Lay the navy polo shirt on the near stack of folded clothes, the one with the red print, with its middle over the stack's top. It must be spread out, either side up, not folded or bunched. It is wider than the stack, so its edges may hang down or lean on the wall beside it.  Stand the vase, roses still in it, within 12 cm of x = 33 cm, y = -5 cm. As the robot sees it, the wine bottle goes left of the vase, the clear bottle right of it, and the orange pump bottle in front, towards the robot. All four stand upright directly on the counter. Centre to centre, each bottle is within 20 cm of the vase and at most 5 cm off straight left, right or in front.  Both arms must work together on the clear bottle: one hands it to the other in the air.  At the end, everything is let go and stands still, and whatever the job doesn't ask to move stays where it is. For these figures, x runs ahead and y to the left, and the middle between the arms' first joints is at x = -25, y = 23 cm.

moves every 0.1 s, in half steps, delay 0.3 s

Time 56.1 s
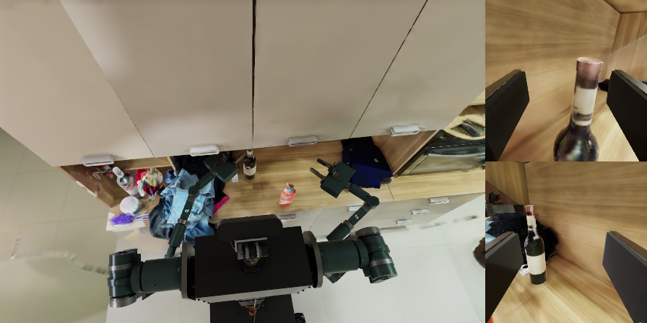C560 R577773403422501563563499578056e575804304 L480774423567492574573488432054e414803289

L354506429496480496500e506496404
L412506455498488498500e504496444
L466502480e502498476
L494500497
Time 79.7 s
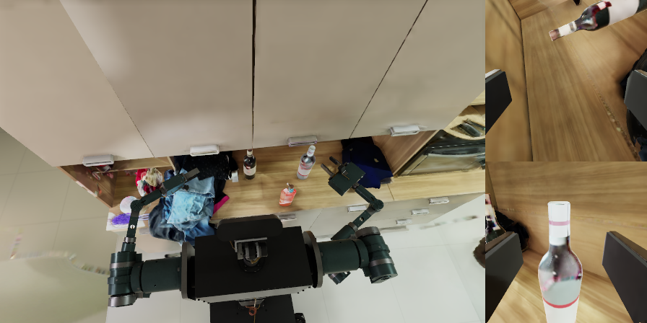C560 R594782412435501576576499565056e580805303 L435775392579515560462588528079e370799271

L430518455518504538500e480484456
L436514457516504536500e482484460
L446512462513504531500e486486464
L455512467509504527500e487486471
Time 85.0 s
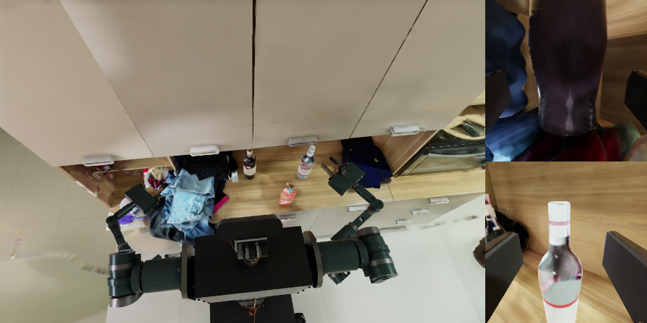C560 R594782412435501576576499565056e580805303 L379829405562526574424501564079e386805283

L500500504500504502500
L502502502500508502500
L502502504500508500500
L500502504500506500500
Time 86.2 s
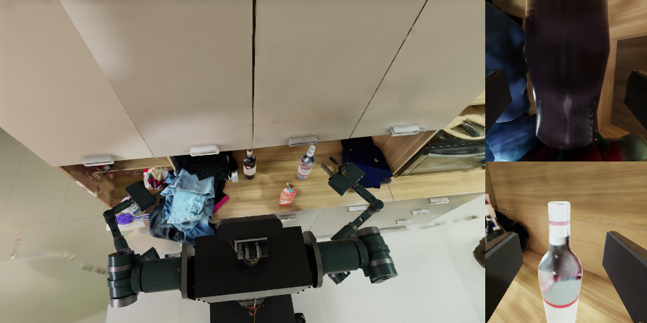C560 R594782412435501576576499565056e580805303 L380830407571526566432500573079e379802290

L504502502500506500500
L504502504
L504500504500504500500
hold
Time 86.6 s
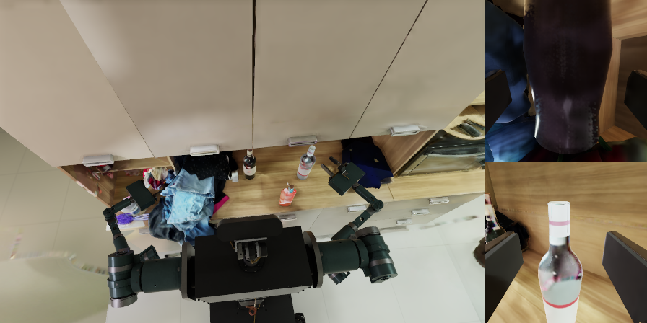C560 R594782412435501576576499565056e580805303 L380830408573526563435500576079e378801293

L502500502500504500500
L504502502
L504500504500504500500
L504500502
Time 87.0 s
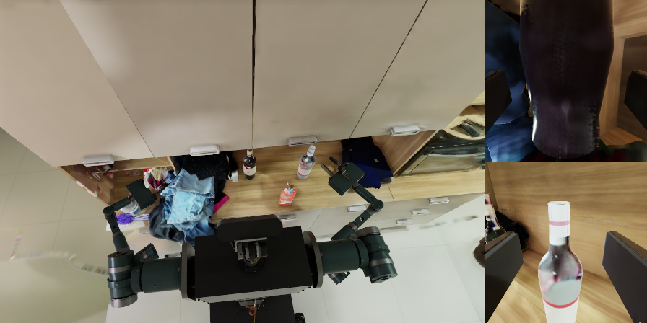C560 R594782412435501576576499565056e580805303 L381830408575526561436500577079e377800294

L502500502
L504500502500504500500
L504500502
L504500502
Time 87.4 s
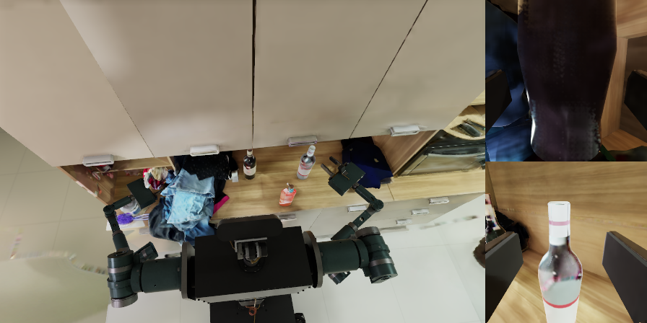C560 R594782412435501576576499565056e580805303 L381830409575526560437501578079e376799296

L504502502
hold
L502498502
L504500502
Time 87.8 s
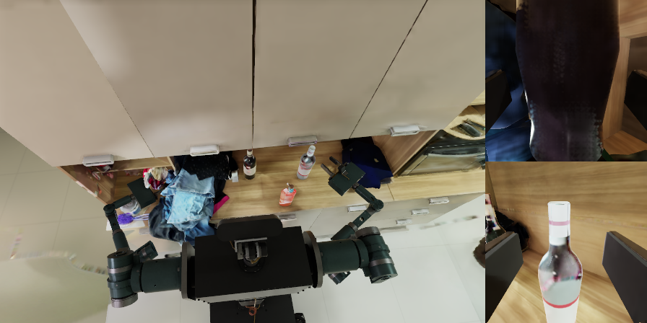C560 R594782412435501576576499565056e580805303 L382830410576526559439501579079e375799297

L504500502
L504500500
L504500502
L504500502
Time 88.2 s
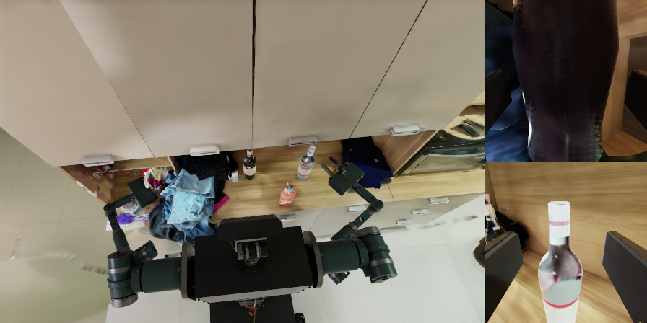C560 R594782412435501576576499565056e580805303 L382830410576526559439500579079e375799297

L504500500
L504500500
L500500500
hold
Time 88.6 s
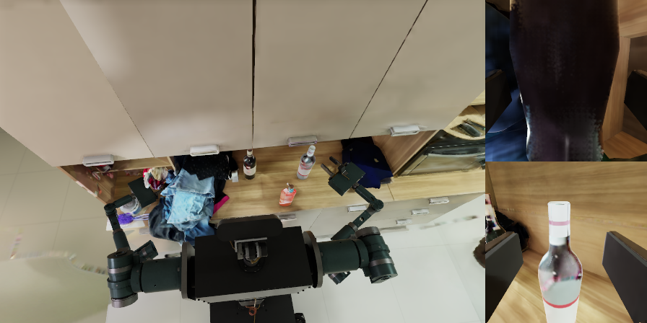C560 R594782412435501576576499565056e580805303 L382830410576526559439500579079e376799297

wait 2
L500500498500504500488
L498500498500508500488
L494500497500508500500
L496498500
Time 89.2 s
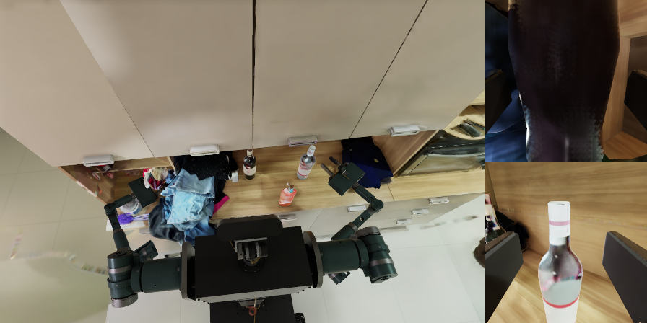C560 R594782412435501576576499565056e580805303 L383830411577526559439500579071e375799298

L500498500500506500500
L504500500500508500500
L502500502500506500500
L502500502500506500500
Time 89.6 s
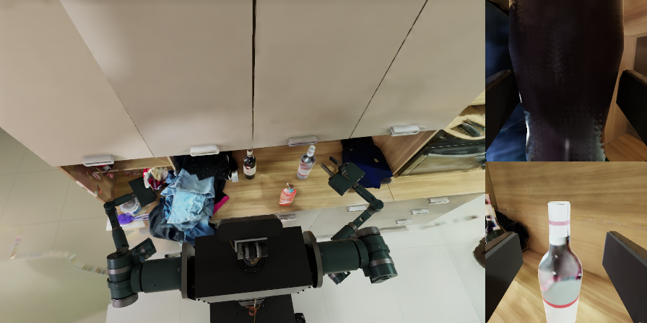C560 R594782412435501576576499565056e580805303 L383830410580526555443501582068e373797301

L504500502
L504498502500504500500
hold
L502500500500504500500
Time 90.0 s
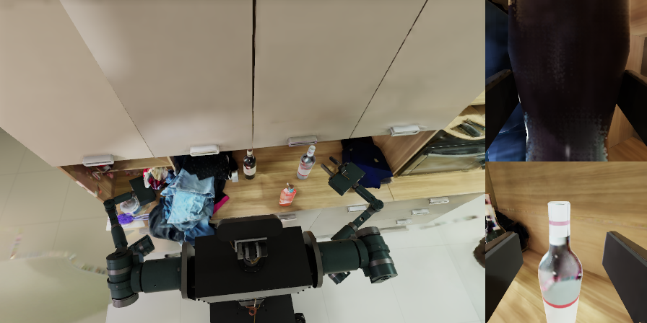C560 R594782412435501576576499565056e580805303 L384830411581526552446501584068e372795303

hold
hold
hold
hold
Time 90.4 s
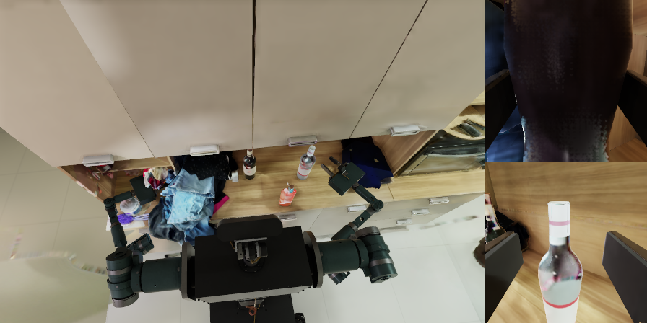C560 R594782412435501576576499565056e580805303 L384830411583526550448501585068e371795304

hold
L500500500500500500460
L500500500500500500460
L500500500500500500460
L500500500500500500460
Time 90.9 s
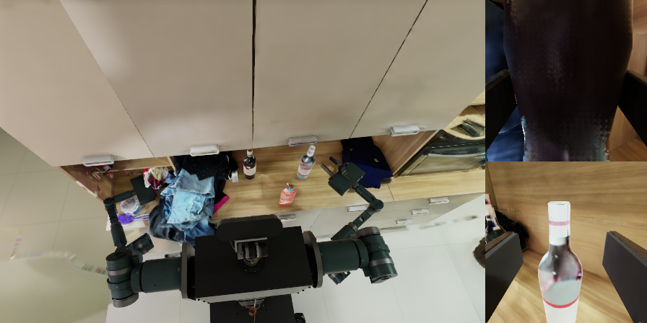C560 R594782412435501576576499565056e580805303 L384830411583526550448501586066e371794305

L500500500500500500460
hold
hold
hold
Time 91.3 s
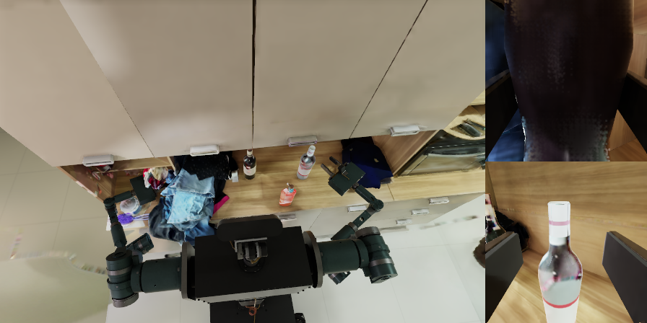C560 R594782412435501576576499565056e580805303 L385830411583526550448501586064e371795304

hold
L494494495
L491490489
L487492485500492500490
L482494482500486500490
L484496480500488500490
L484496480500488500490
L482496480500484500490
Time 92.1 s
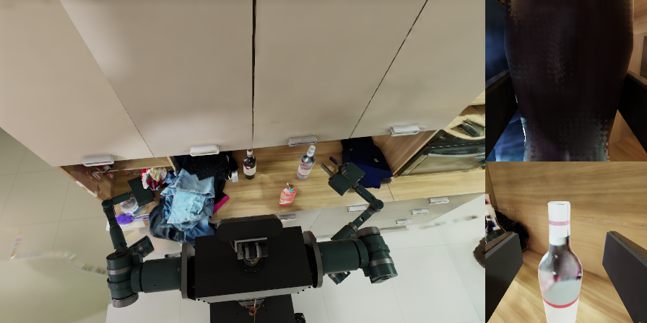C560 R594782412435501576576499565056e580805303 L381829408580527554444501583064e372797300

L482496480500484500490
L489498485500490500490
L487494487500484498490
L481490486498478496490
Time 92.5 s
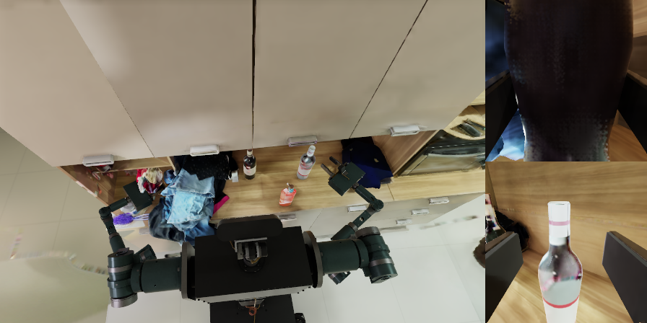C560 R594782412435501576576499565056e580805303 L378828405574527561436500577064e375800292

L484490482498480496490
L484492482500482496490
L482494482498484496490
L482496482498486496490
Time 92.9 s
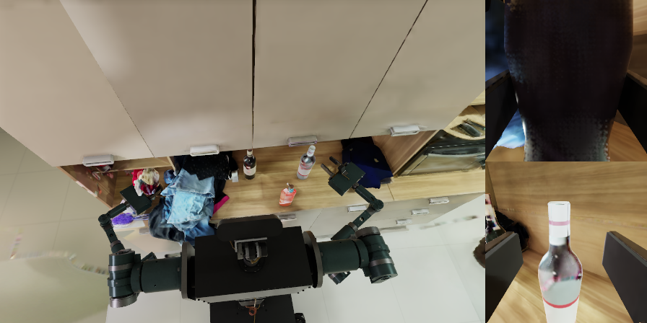C560 R594782412435501576576499565056e580805303 L374827402566526570427502568064e380803284

L480494482498486498490
L484494484498488498490
L486492482498486498490
L484490480498484496490
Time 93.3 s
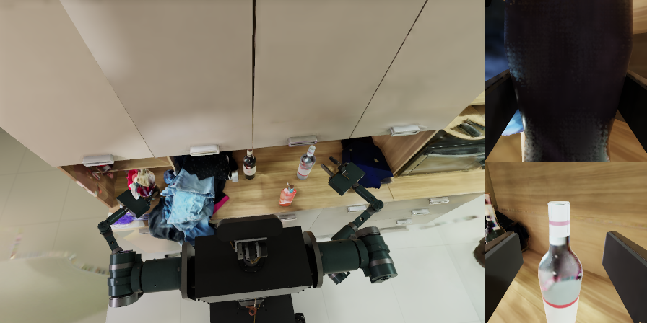C560 R594782412435501576576499565056e580805303 L370825398557526578419505558064e386805276

L484490478498484496490
L484490480496484498490
L482476464500476498490
L479462450504468500490
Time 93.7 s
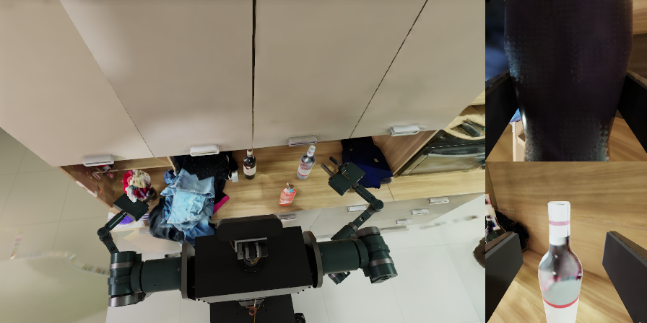C560 R594782412435501576576499565056e580805303 L366823394548525584413507548064e391806269

L486446442501476506490
L496436443501486508490
L503422446503494510490
L514418445501500508490
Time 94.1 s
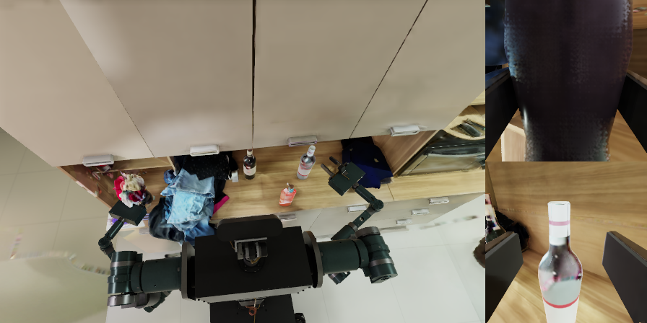C560 R594782412435501576576499565056e580805303 L363817386533525591406507533064e399806260

L525418448500506504490
L531416449500510504490
L533418451500514504490e460486460
L537416452500516502490e452484463
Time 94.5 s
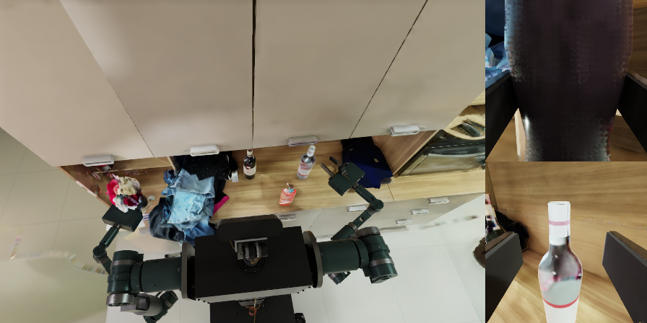C560 R594782412435501576576499565056e580805303 L365800375529526592404501530064e403804250

L521452474500510502490
L503488494
hold
hold
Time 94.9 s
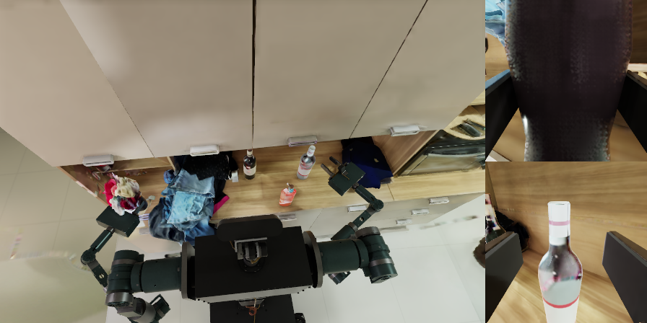C560 R594782412435501576576499565056e580805303 L371783365537526589408500538064e397801243

hold
L507496507500502498490e498500504
L528486523504508498490e486504515
L554472544508516499490e473506527
L579462558508522497490e458506542
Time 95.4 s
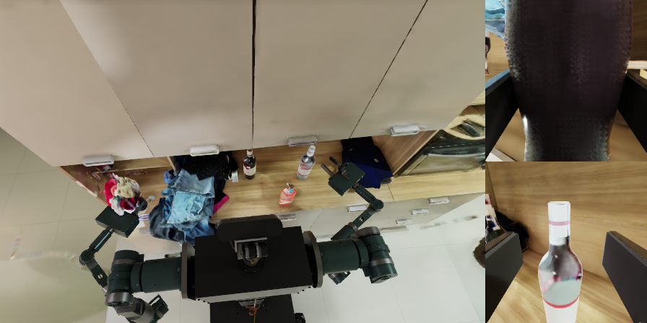C560 R594782412435501576576499565056e580805303 L372783366538526589408500540064e394801244

L602456565508528497490e448504553
L622456565508534499490e441502562
L635462556506536501490e437496568
L642468547504536502490e434490572
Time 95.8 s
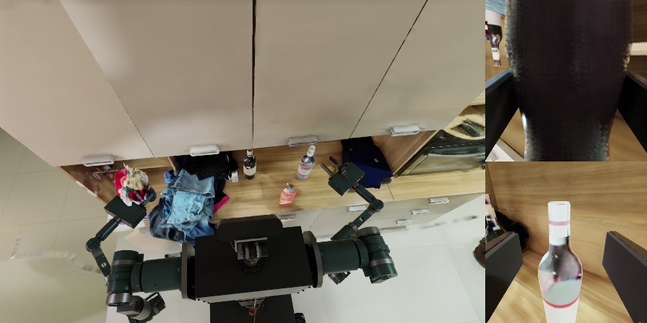C560 R594782412435501576576499565056e580805303 L388775377552520583416500554064e387802251

L643480535502536504490e436486574
L634498522497534506490e441480570
L624514509495530510490e443476567
L606524501493526511490e448474559
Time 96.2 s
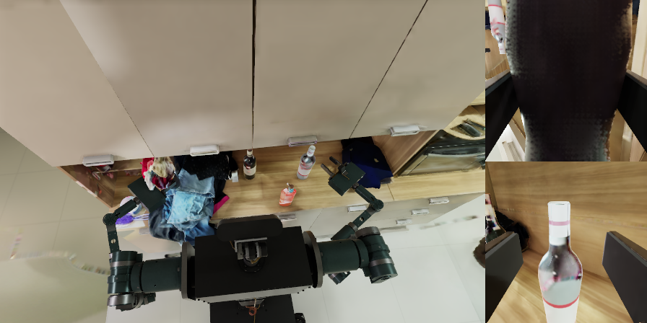C560 R594782412435501576576499565056e580805303 L419769388573518566433497574064e374800266

L587532495493522511490e457474552
L567532493493516509490e466478539
L545526495493512507490e475482530
L524518496496506504490e486488517
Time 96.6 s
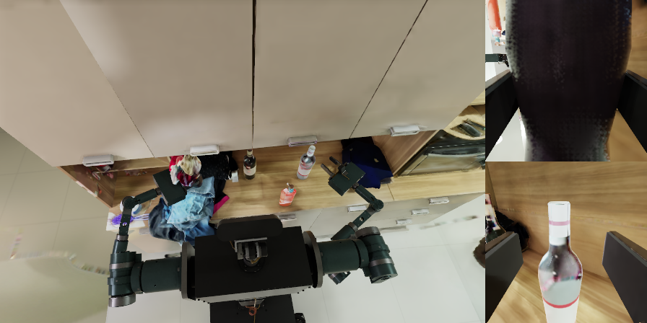C560 R594782412435501576576499565056e580805303 L440772389582525551448497585064e364796277

L510506499e493496505
hold
hold
hold
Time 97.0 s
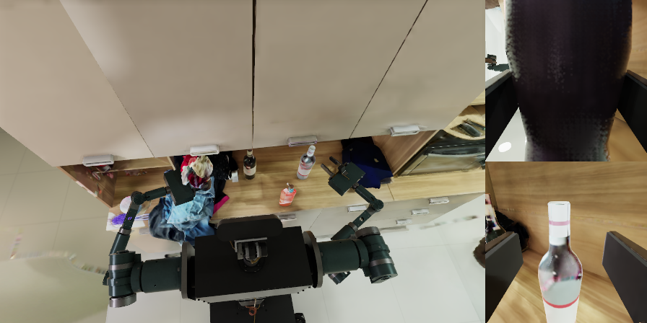C560 R594782412435501576576499565056e580805303 L448778388584531544454499589064e359793283

hold
L508500503e501500506
L533502513500504496490e508502521
L566500523499506490490e520502542
L598504528497508488490e528502559
L625506533497510488490e538500576
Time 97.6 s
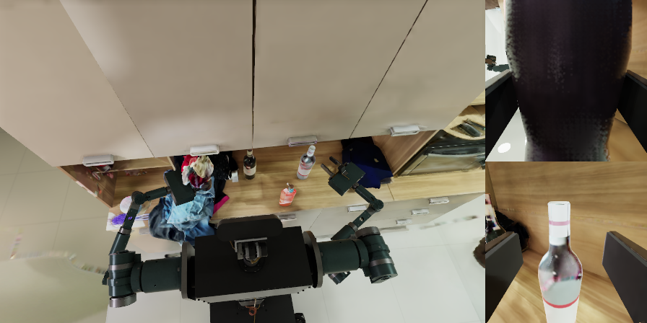C560 R594782412435501576576499565056e580805303 L450778388584530544454499589064e359793285

L644512531495510489490e545494587
L658518528495510491490e551486594
L665526523498510496490e554478598
L663534517500508500490e560470599
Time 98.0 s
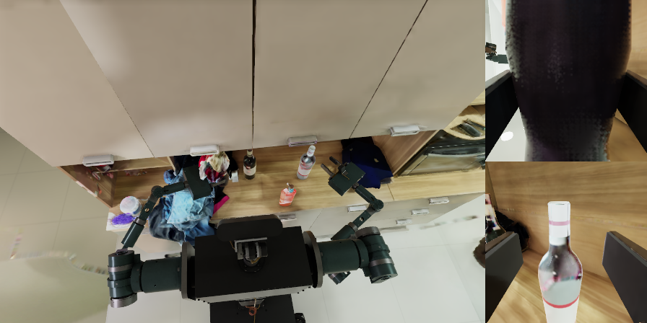C560 R594782412435501576576499565056e580805303 L476779396590522538460506591064e367792301

L650544509501506506490e561464591
L636548510505506511490e562458587
L615548512509504513490e558456578
L591544513511500513490e552458564
